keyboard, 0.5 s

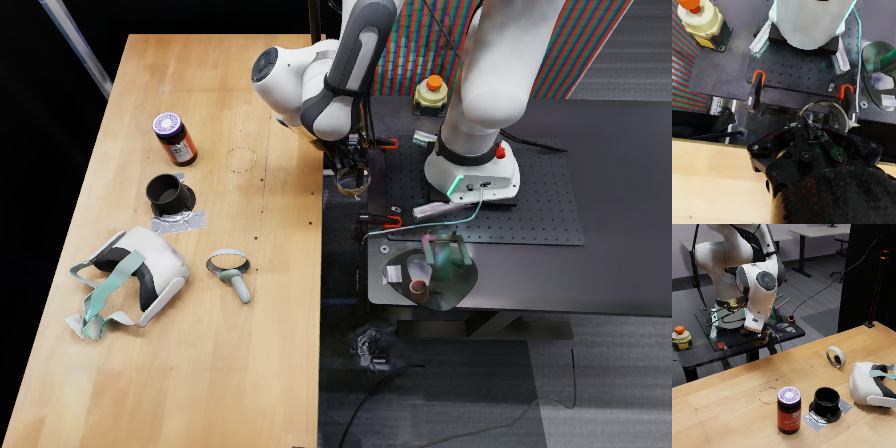R 32 837 583, 46 89 2, 11 -4 -99, 5. Camera 904, -1 89 45, 100 1 0

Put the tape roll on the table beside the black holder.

> a61 r2 s8 j3 x5
